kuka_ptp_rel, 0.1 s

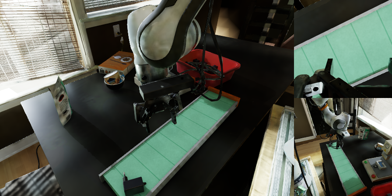R joints 9 14 10 -138 13 139 44, 399 178 135, -26 11 -96, 55 83 -5, 88. Camera 191 502 535, 51 -63 -59, -80 -60 -4

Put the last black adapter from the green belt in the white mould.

PTP_REL {A1 2.09, A2 1.64, A3 0.91, A4 1.57, A5 -0.19, A6 1.10, A7 3.42}
GRIP(87.6)
